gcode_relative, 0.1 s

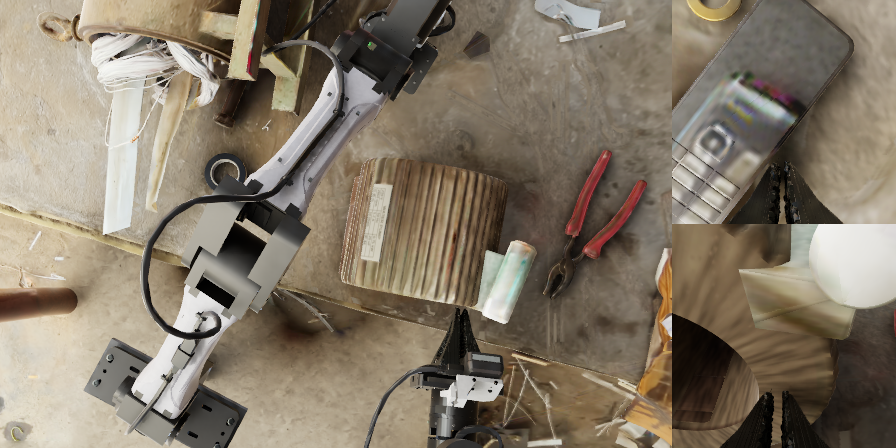R 286 -73 110, 91 35 -24, 35 -94 -2, 8. L 582 155 13, 42 -3 -91, -6 -100 1, 5. Camera 285 122 967, 4 0 -100, 47 -88 2

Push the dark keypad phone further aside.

T1 G91 G1 X0.0 Y0.0 Z0.0 A0.0 B0.0 C0.0 S8.2
T2 G91 G1 X0.0 Y-0.6 Z0.0 A-0.2 B-0.1 C0.1 S5.5
